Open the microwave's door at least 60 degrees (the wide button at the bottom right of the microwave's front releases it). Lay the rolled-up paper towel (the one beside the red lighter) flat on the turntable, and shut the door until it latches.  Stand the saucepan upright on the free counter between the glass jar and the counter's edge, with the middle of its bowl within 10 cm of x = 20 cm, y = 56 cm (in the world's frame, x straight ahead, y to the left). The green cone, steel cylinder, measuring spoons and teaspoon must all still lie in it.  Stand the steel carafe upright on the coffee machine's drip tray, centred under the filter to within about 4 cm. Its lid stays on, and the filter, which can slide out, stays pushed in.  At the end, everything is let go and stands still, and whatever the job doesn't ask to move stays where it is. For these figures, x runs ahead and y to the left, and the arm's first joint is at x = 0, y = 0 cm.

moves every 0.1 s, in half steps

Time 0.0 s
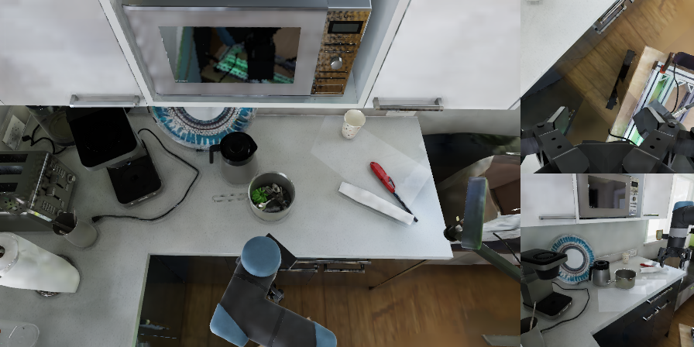C563 R499735285498600499573500431085

R503500510
R515504539501498502500
R531510582
R547522626502494503500
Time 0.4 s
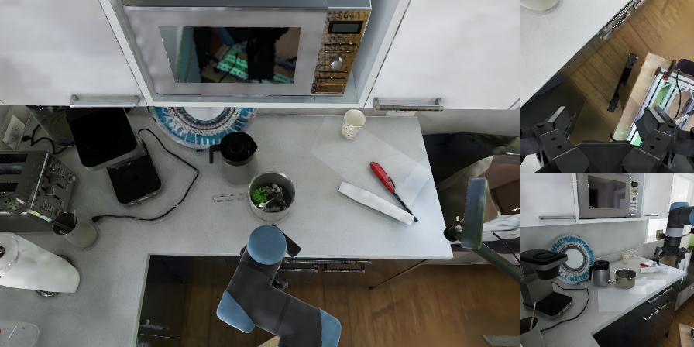C563 R503736294498600500574501432085

R558538660502494503500
R566560682505492504500
R568582695505492504500
R567604694505492504500
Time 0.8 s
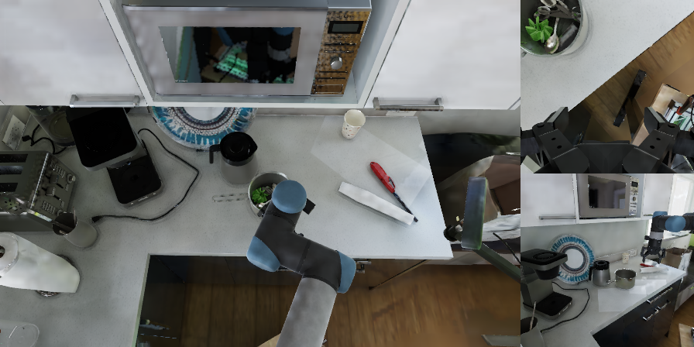C563 R515747327496600503576505436085

R561620683504492505500
R554628661504492505500
R542624632504492505500
R529604599502494503500
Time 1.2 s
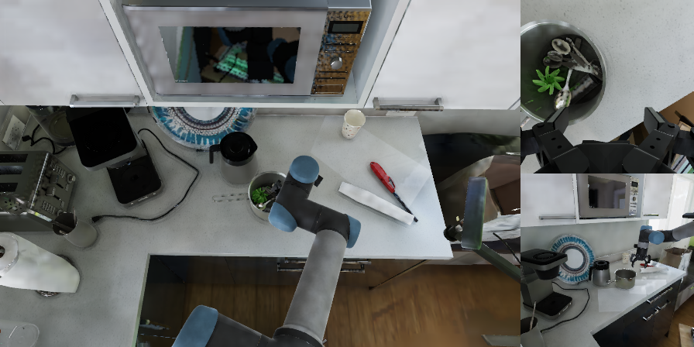C563 R525769355493600505579508439085

R517570561
R505532526
R499510506
R497504500
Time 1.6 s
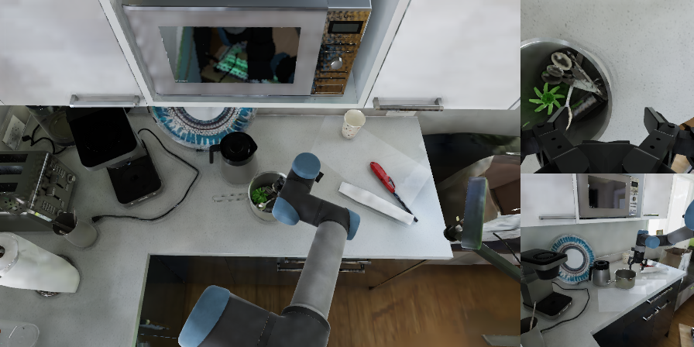C563 R526775360493600505580509440085

R497504500
R496504498
R496504498
R498504497
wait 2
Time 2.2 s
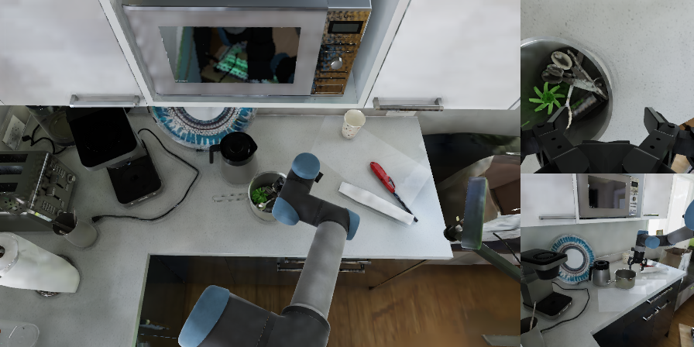C563 R526775360493600505580509440085

hold
hold
R500512500500500500460
R501524502500500500460
R501534502500500500460
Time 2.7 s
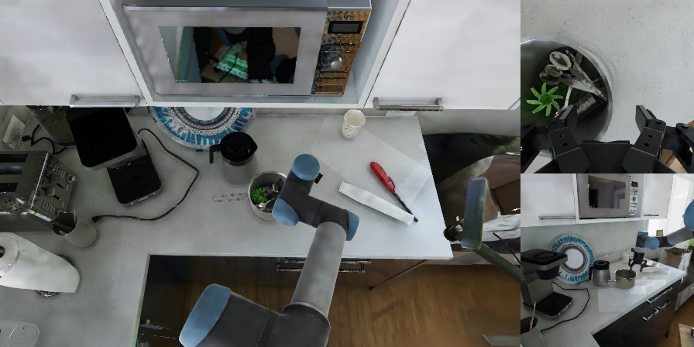C563 R526778360493600505580509440059

R501534502500500500472
R500532500500500500487
R501532502
R501534502
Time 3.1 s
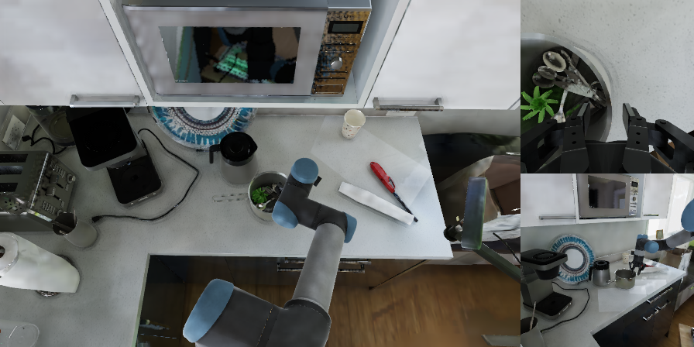C563 R526783361493600505580509440038

R501534502
R500534500
R500532500
R501522502500500500462
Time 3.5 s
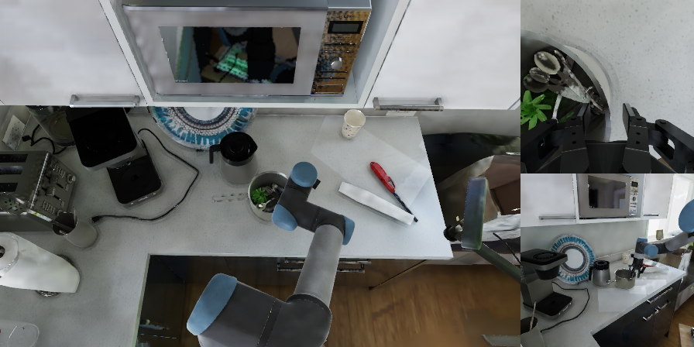C563 R526789361493600505580509440037

R500510500500500500462
R500502500500500500464
R500500500500500500480
R501498502500500500494
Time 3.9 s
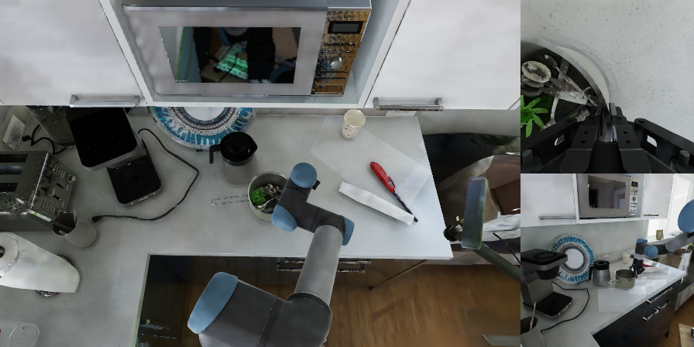C563 R526790361493600505580509440007

R501498502500500500494
R501498502500500500494
hold
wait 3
R501486502
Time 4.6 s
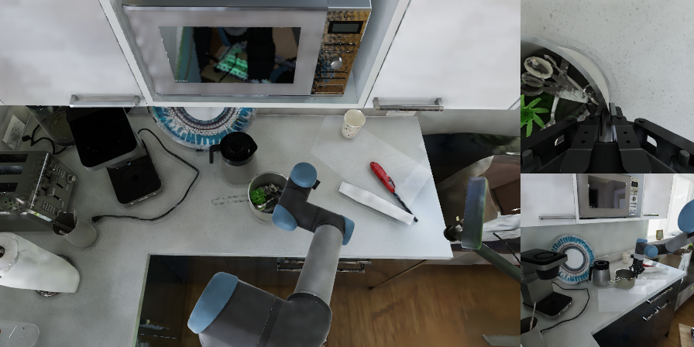C563 R526790361493600505580509440007

R501474502
R501476502
R500480490
R497482480
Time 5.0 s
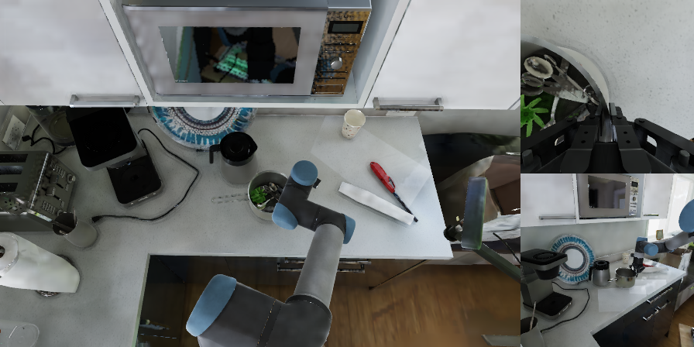C563 R526787360493600504580509440007

R496478472
R496478472
R495478471
R495480471
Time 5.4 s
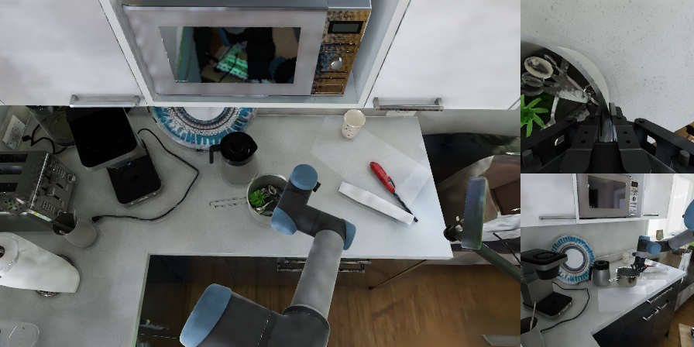C563 R525783355493600505580509440007

R498486481
R501494492
R500496497
R500496497
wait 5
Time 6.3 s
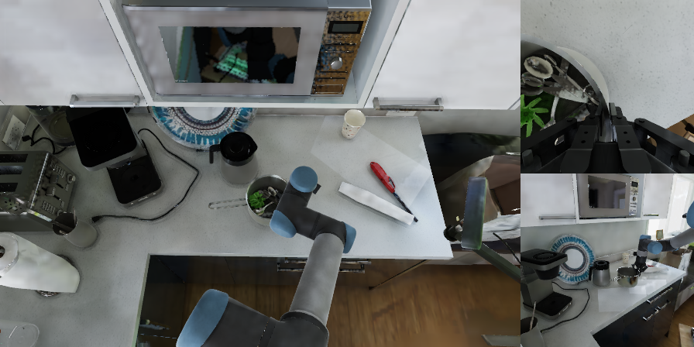C563 R525782353493600505580509440007

hold
R488500501500498500494
R455500504500490500494
R402500508500478500494
R348500507500464500494
R299500499500454500494
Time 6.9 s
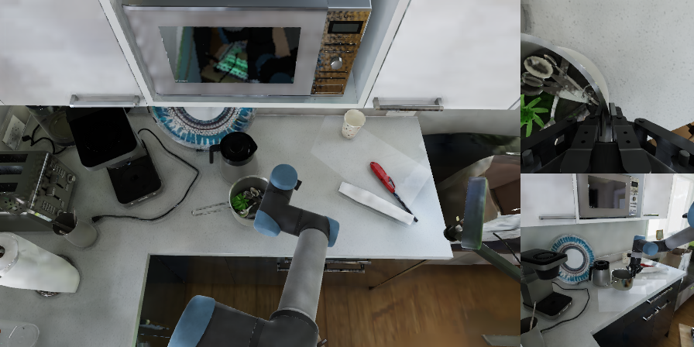C563 R506782354492600504588509453007

R263502482500444500494
R233502460500438500494
R218502433500430500494
R210500404500428500494
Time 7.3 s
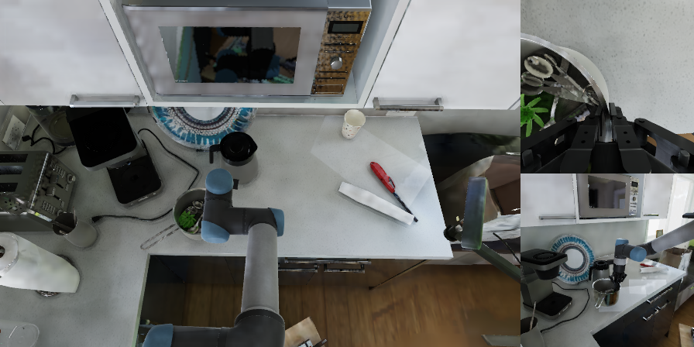C563 R459782346491600500599509490006

R214500373500424500494
R318500409500452500494
R330500392500452500494
R323500367500448500494
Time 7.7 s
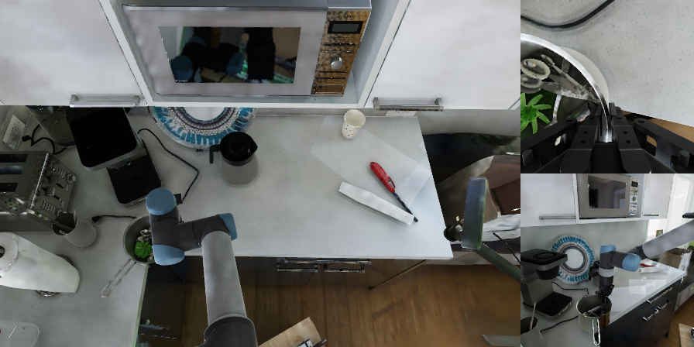C563 R421782327492600497596509525006

R270502306500428500494
R302502302500432500494
R336502306500438500494
R371500321500446500494
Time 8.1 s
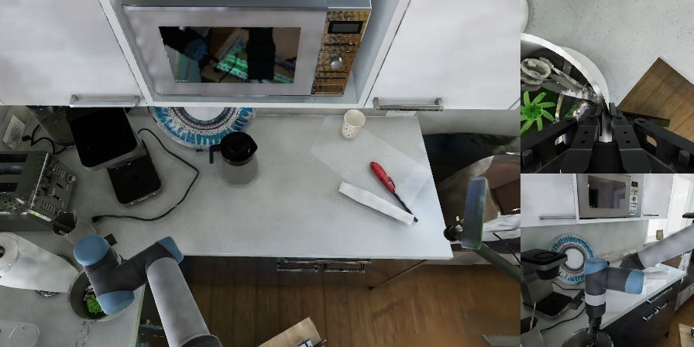C563 R387782292493600494578509562006

R402500345500454500494
R432500380500466500494
R459502425500478500494
R484502467500492500494
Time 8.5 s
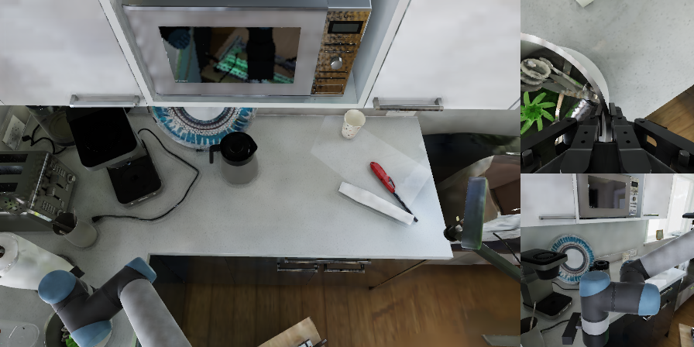C563 R375783273494600493565509576006

R497502490
hold
hold
hold
R499512498
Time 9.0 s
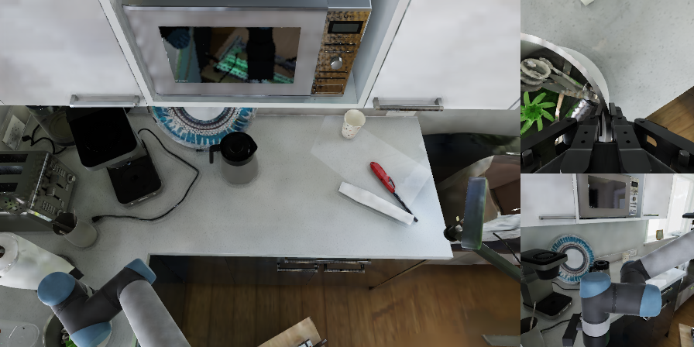C563 R375783272494600493564509576006

R499524498
R499534498
R499530498
R499522498
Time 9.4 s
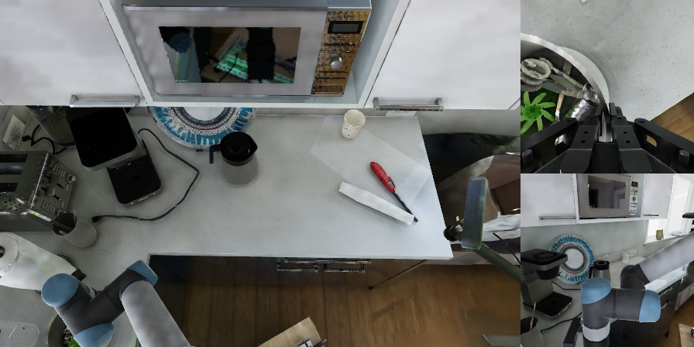C563 R375787272494600493564509576006

R499514498
R500512497
R500512497
R500510497499500498540
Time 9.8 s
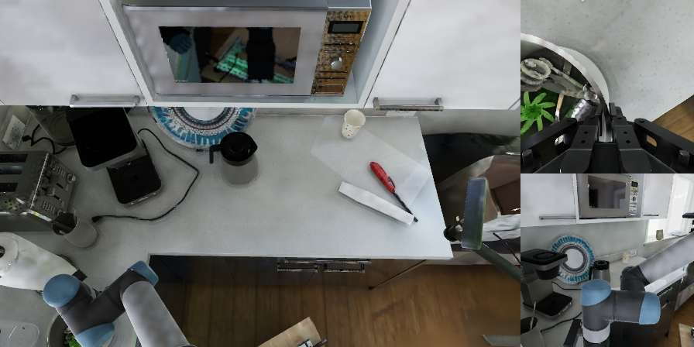C563 R375788272494600493564509576007

R499508498499500498540
R499506498499500498540
R500506500500498500533
R500506500500498500520
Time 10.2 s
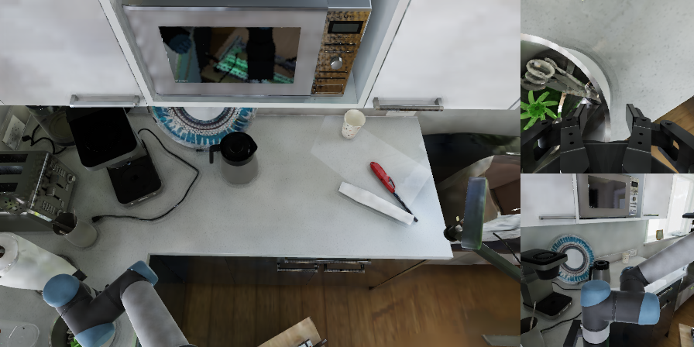C563 R375789272494600493564509576049

R502504499500500500507
hold
hold
hold
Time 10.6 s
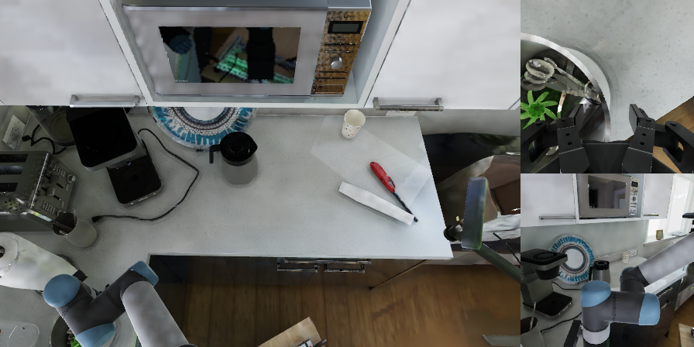C563 R375789272494600493564509576052

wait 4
R500490500
R501476502
R502466503
R501464504
R501464504
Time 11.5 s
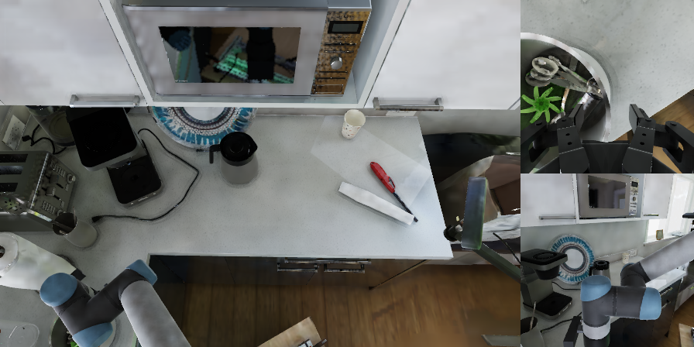C563 R375784272495600493564509576052

R499462506
R502460506
R499472506
R501484504
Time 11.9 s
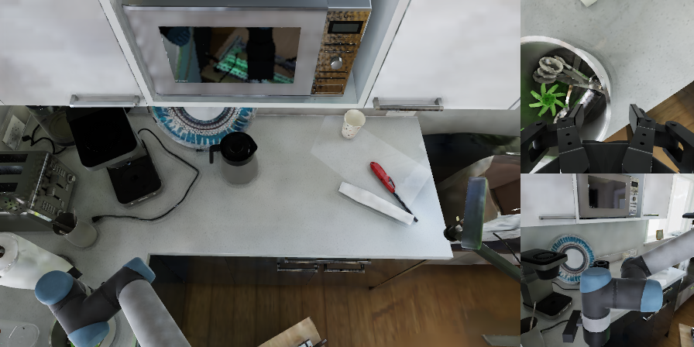C563 R375779272495600493564509576052

R498494504
R500494503
R500496503
R500496503
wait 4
R511496550507512499500
R550490674526542495500
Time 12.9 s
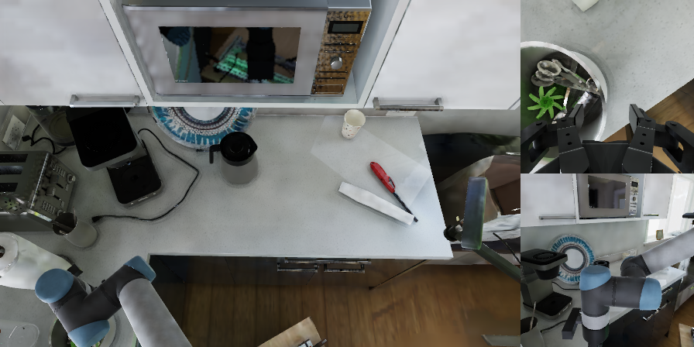C563 R377778278494600496568506573052

R619474826552582492500
R603480759541566494500
R662464790549582495500
R722450801555594493500
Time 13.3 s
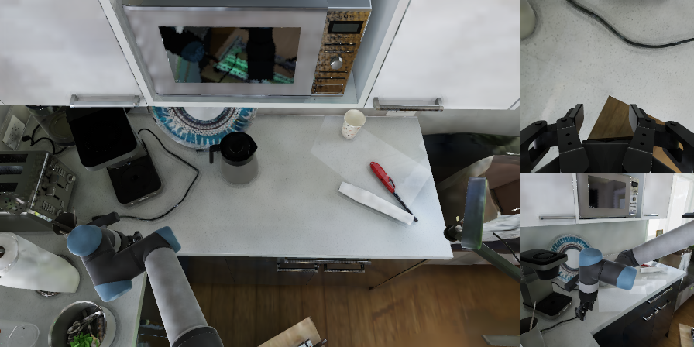C563 R400773330504596527594487533052

R701454762548584493500
R692458688539568495500
R638470616528546496500
R616476597523540497500
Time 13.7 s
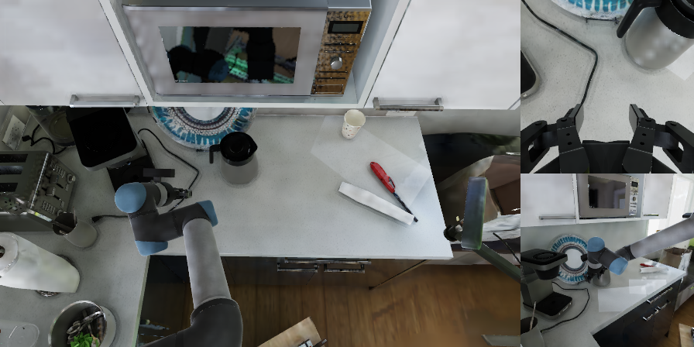C563 R434764366523586545597481486052

R530496522506512498500
R498504501
R498504501
R498506501
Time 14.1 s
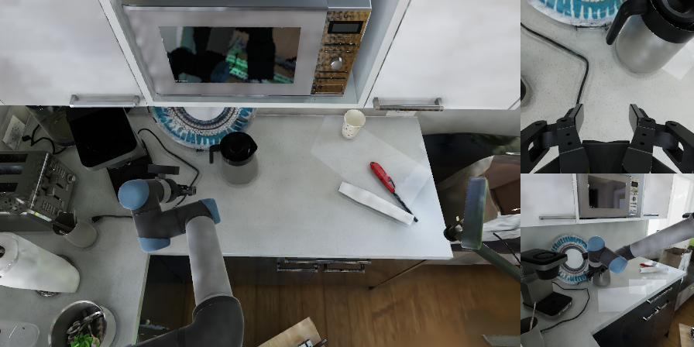C563 R436764367525586545597481483052

R499506498
R499504498
hold
R500504510502502499500
R507510538511510494500
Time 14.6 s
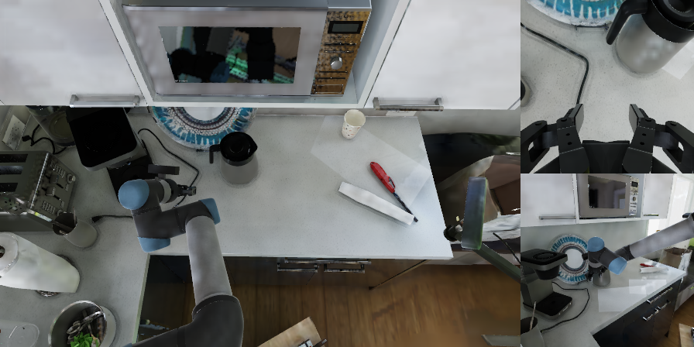C563 R436764369526585546596481481052

R515516575521524488500
R520524604534536481500
R521530621542544480500
R521538621551548478500
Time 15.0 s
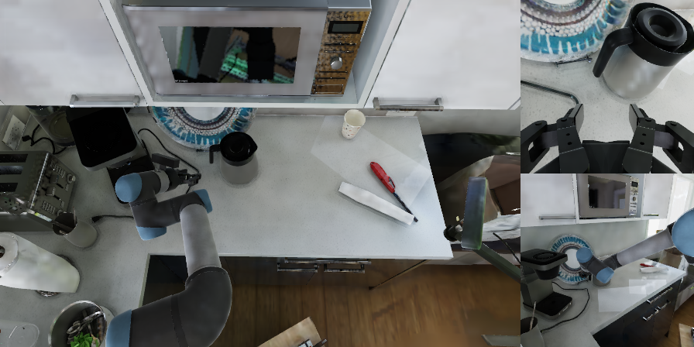C563 R440769387546570554587477456052

R518542608558550480500
R514546586559548482500
R508548562558544483500
R505546539552536485500
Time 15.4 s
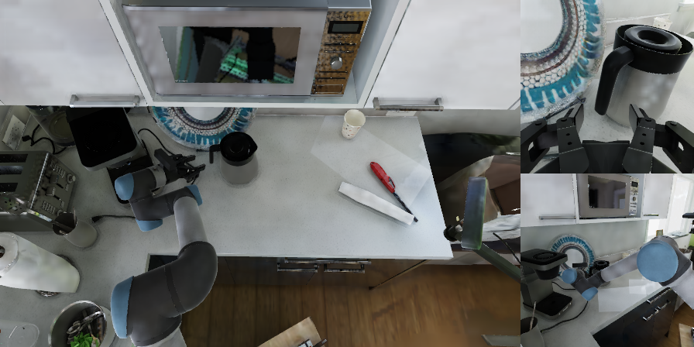C563 R442777402569543558567490427052

R502538519543528490500
R502524506526516495500
R500510503512508499500
R498502501
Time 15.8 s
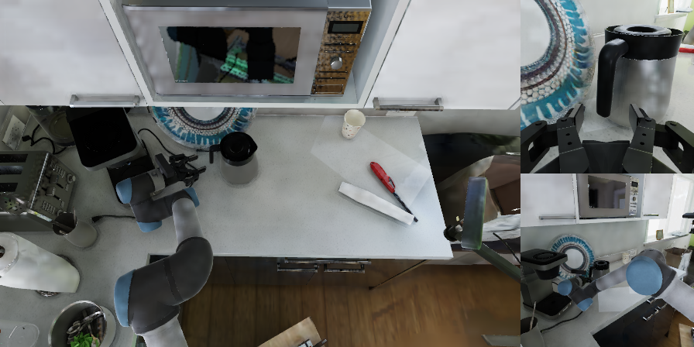C563 R443781403577531556559499419052

hold
hold
hold
R508504507
R518508514
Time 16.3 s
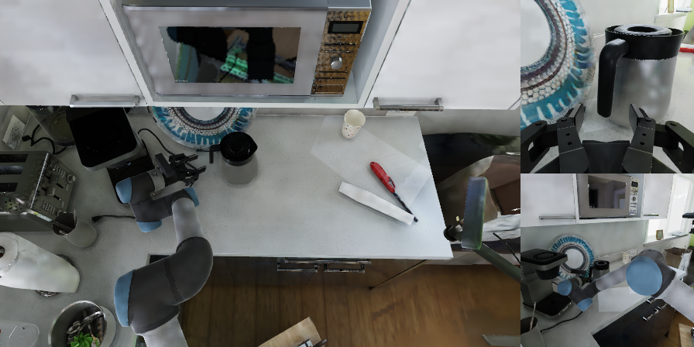C563 R443782404577531556559500419052

R526510520
R526510520
R525510519
R525510519
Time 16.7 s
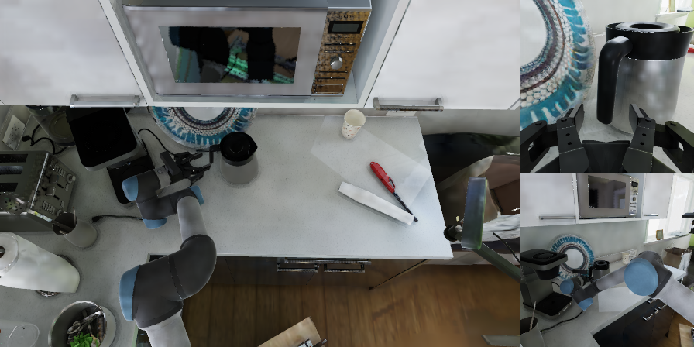C563 R447783407577531556559500419052

R526510520
R527510522
R529510521
R526508520
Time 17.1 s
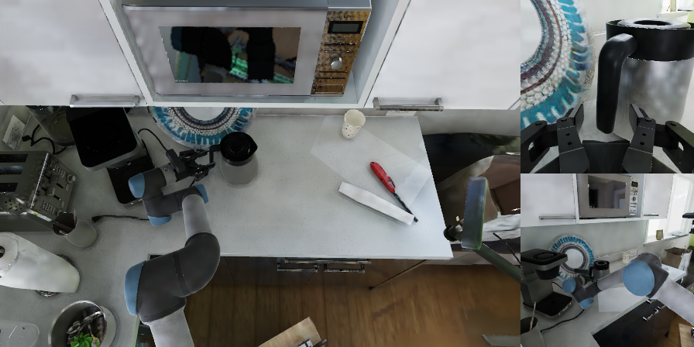C563 R452785411577531556559500419052

R522506503
R520502487
R521500471
R521496471
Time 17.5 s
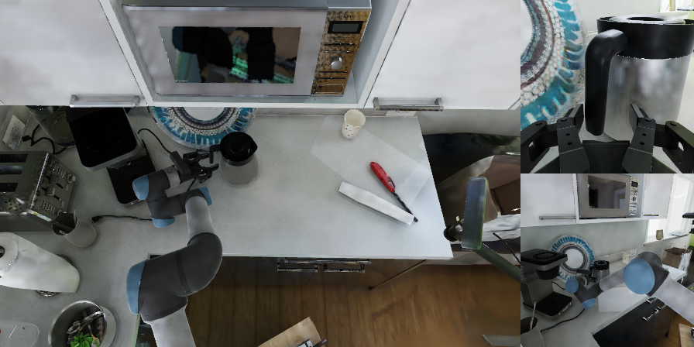C563 R455786408577531556559499419052

R521496471
R520494474
R520494474
R519494475
